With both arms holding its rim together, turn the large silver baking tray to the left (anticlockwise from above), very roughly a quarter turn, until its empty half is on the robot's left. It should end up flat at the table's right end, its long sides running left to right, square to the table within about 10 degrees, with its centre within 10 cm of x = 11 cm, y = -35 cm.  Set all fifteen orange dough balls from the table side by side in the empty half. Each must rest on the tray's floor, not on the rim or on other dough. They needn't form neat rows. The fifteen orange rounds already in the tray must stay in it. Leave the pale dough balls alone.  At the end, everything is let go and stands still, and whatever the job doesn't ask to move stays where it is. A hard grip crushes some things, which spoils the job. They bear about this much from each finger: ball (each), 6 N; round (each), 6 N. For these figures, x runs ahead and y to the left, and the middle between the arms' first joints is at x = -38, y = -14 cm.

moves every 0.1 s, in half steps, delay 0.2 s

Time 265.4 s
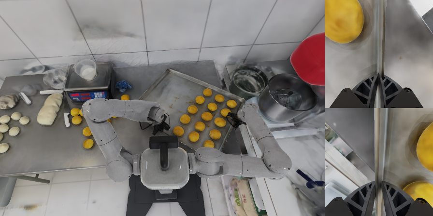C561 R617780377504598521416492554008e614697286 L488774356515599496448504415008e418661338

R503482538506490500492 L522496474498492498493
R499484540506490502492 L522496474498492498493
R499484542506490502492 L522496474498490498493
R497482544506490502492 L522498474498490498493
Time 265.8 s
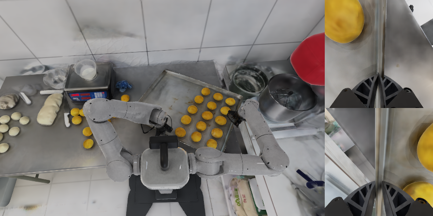C561 R618780382503598521412493547008e615701289 L491774351515599497455504411007e419661339

R497482540506490502492 L522498476500492498493
R495482540506490502492 L522496476500492498493
R495484542506490502492 L524496478498490498493
R493484542510492501492 L524496480498490498493
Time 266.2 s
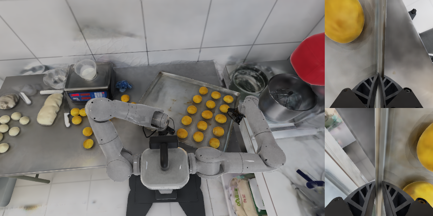C561 R618780387501598521409493540008e615705294 L494774347515599498462504408007e421662340

R496484530504492502493 L517498487e519486493
R496484526500492504493e491436535 L517496487498496498493e521482492
R495482534500490504493e487426545 L521494490500494498493
R492480548500486502493e481420561 L525494488502492496493
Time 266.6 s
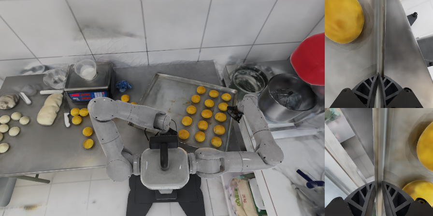C561 R618780392500597524407491536008e614704299 L497774344515599498468503405008e424661340

R486482559500482500493e477426570 L525496488500490498493
R482484557502482500493e475440568 L521498484498492498493e531484492
R488484547502486498493 L525498486498492498493e535480489
R497484538502490500493 L527496494502492498493
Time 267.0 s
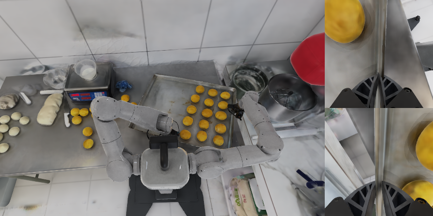C561 R618780397497597522405491529007e612695305 L500774342515599500474504403007e427660340

R497482542504490500493 L529496494502492498493
R497482540504492500493e470460546 L529494494500492498493
R497484542504490500493e466456550 L531498492500490498493
R501486540504490498493 L535500493502490496493e541486489
